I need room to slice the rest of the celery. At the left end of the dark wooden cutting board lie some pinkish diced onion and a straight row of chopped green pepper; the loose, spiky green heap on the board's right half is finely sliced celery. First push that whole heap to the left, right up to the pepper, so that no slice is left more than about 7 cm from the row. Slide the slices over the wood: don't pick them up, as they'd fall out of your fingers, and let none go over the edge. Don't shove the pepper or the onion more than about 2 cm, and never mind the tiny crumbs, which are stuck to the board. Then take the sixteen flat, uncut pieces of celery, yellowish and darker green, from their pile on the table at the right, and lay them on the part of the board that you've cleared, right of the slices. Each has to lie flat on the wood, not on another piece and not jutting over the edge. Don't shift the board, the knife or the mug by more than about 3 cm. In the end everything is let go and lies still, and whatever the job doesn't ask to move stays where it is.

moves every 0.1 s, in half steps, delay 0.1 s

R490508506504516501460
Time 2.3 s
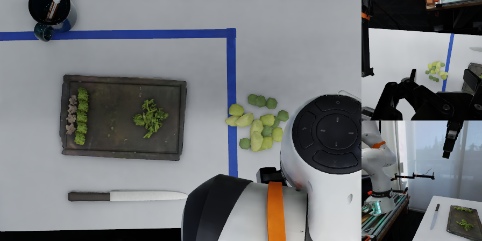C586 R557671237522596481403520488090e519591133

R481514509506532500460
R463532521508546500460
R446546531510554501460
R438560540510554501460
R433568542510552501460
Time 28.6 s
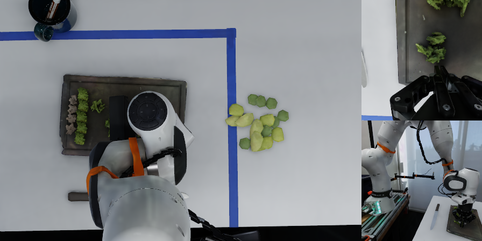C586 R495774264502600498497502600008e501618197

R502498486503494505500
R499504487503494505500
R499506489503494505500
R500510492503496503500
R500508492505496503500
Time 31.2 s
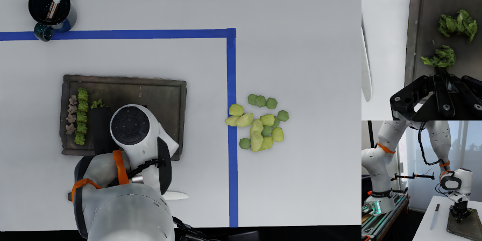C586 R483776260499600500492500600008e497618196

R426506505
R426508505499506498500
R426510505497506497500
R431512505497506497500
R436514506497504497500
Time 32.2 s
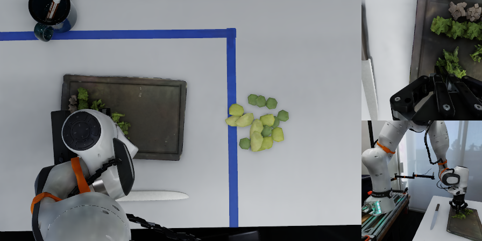C586 R462774259498600501493499600008e488619193

R499496510497504495500
R510472517497506495500
R517448523497510495500
R534424538497512495500
R546410547497512495500
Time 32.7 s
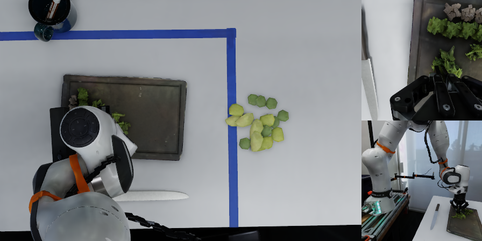C586 R463772261498600501494499600008e489617192

R549402548497510497500
R548402546497508497500
R547404541497506497500
R544404538497504497500
R539432533497504495500
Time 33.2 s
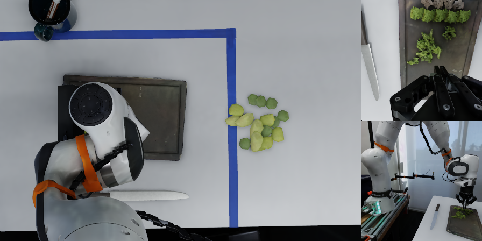C586 R471753270498600501500499600008e495610186

R532460529497504495500
R527484524495502495500
R524498521495502495500
R522502520495502495500
R516502519497502495500
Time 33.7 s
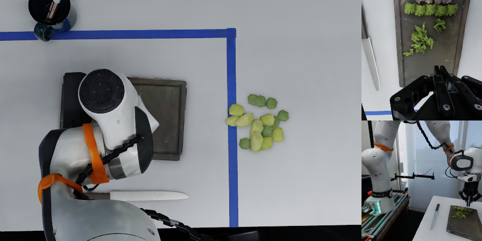C586 R476748273497600501503499600008e498607184

R515504521497502495500
R515504522497504495500
R513504522497504495500
R511506520497504495500
R506508516495502495500
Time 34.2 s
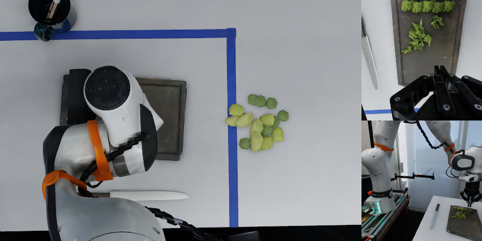C586 R478747274497600502504499600008e498607184

R505508514495502495500
R502508515495502495500
R504508516497502495500
R503508513497502495500
R502506509
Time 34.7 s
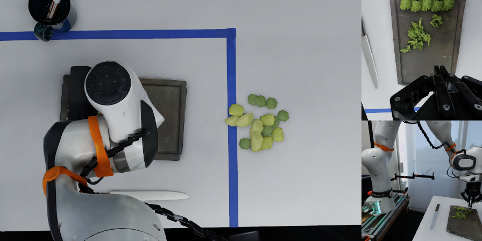C586 R478747275498600500504500600008e498608185

R499504504
hold
hold
R502496499
R504496499
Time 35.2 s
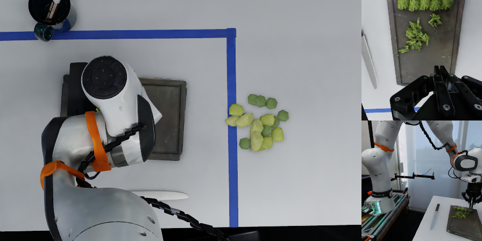C586 R478748276500600499505501600008e497609186

R504496499
R503496497
R501496496
R499498496
R499498496
R499498496
R499498496
R499498496
R499498496
R499498496
R499498496
R499498496
R498528491500504500500
R498558485500508500500
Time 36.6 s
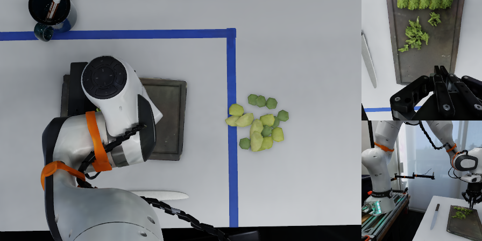C586 R478748276500600499505501600008e497610187

R498576485502510501500
R494596490502514501500
R493608494504516501500
R490606497503516503500
R488586482503522503500
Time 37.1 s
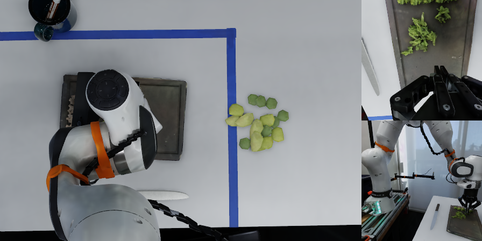C586 R479760272501600498512502599008e495613190

R487562470503526503500
R488538468503526503500
R489530472505528503500
R491528479506528502500
R496528484504526501500
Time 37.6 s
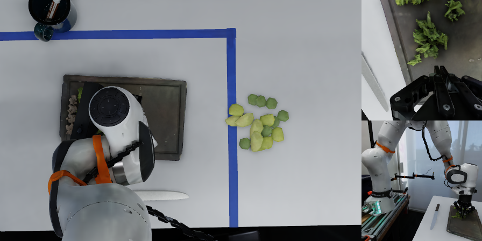C586 R477769265501600498525502597008e492616192

R498524491504520501500
R502526501504514501500
R504528507506510502500
R503532511506506502500
R503534511504504501500
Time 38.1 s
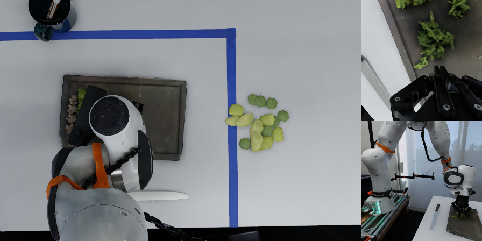C586 R477771262500600498534502594008e491616192

R501534511
R499528512
R498524516
R495520517
R495518517506502502500
